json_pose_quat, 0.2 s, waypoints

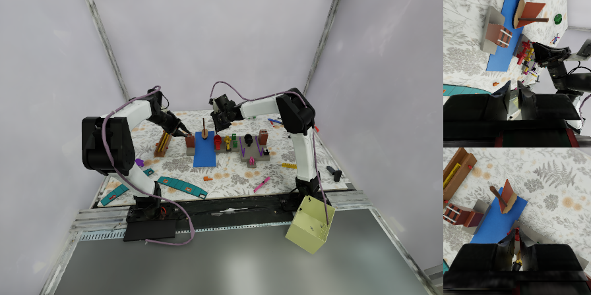R 409 31 100, 65 38 -65, 49 -87 -1, 9. L 292 179 177, 44 -49 -75, 38 -65 65, 17. Camera -381 67 707, 73 -6 -69, -8 -100 0
{"right": {"position": [0.409, 0.031, 0.100], "rotation": [0.112, -0.880, -0.229, -0.401], "gripper": 0.009}, "left": {"position": [0.292, 0.179, 0.177], "rotation": [0.320, 0.897, 0.265, 0.152], "gripper": 0.017}}

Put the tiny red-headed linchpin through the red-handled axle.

{"right": {"position": [0.410, 0.027, 0.100], "rotation": [0.111, -0.882, -0.231, -0.396], "gripper": 0.000}, "left": {"rotation": [0.320, 0.898, 0.264, 0.149]}}
